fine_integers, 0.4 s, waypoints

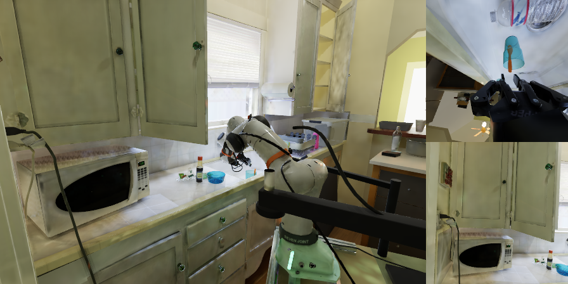R 352 -737 40, -43 -58 -69, 83 -56 -5, 32. Camera 8 795 549, 37 -90 -21, -93 -38 0
35181,-73718,3962,22955,12556,-10201,3197

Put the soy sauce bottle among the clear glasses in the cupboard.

35677,-64453,9859,21566,16904,-9067,3618
